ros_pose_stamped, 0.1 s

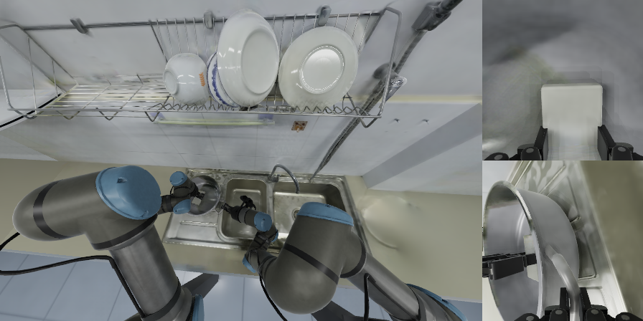R 448 219 78, 30 72 -63, -24 -58 -78, 12. L 518 414 22, 0 0 -100, 25 97 0, 47. Camera 260 62 941, 52 8 -85, 9 -100 -4
right_pose: {position: {x: 0.4483, y: 0.2192, z: 0.0784}, orientation: {x: -0.884, y: 0.177, z: -0.085, w: 0.424}}
right_gripper: {position: 0.0117}
left_pose: {position: {x: 0.5181, y: 0.4144, z: 0.0215}, orientation: {x: -0.128, y: -0.992, z: 0.001, w: 0.002}}
left_gripper: {position: 0.0473}

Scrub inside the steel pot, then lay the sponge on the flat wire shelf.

right_pose: {position: {x: 0.4484, y: 0.2191, z: 0.0785}, orientation: {x: -0.884, y: 0.177, z: -0.086, w: 0.424}}
right_gripper: {position: 0.0000}
left_pose: {position: {x: 0.5186, y: 0.3986, z: 0.0213}, orientation: {x: -0.128, y: -0.992, z: 0.001, w: 0.003}}
left_gripper: {position: 0.0265}
